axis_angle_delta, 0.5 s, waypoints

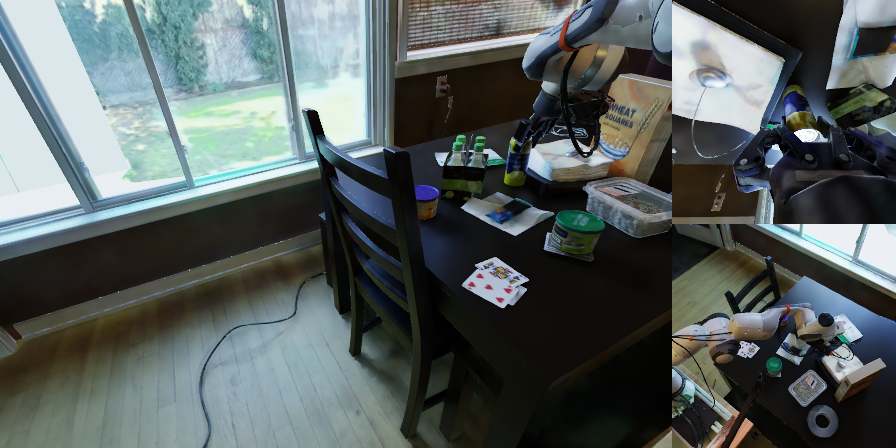R 696 -476 124, 31 1 -95, -1 100 1, 57. Camera 103 396 492, 77 -33 -55, -44 -90 -7

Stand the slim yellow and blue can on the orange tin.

position: -3.1 5.1 6.8; rotation: -0.66 0.56 -0.50 0.4; gripper: 3.5
